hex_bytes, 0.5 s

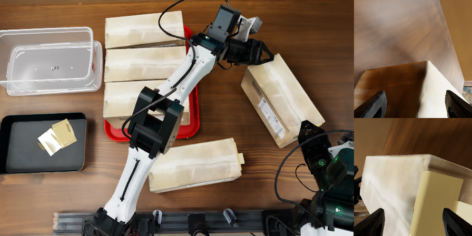R 336 784 211, -1 47 88, 44 79 -42, 56. L 235 783 433, 87 49 4, 46 -79 -41, 55. Camera 920, -2 95 30, 100 2 0

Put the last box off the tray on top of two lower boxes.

8136CC7B888C7BB7F56A17728AC85F78376E7F968E
